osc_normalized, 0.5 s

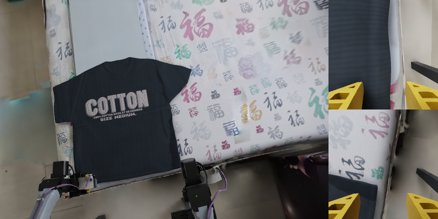R 201 -325 198, 17 -31 -94, -98 -18 -12, 44. L 250 193 39, -12 -37 -92, -99 3 12, 39. Camera 285 -187 1200, 21 -5 -98, -20 -98 1

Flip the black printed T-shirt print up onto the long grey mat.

[0.000, 0.000, 0.000, 0.000, 0.000, 0.000, 0.04, -0.096, 0.063, 0.476, 0.020, -0.062, 0.160, 0.05]
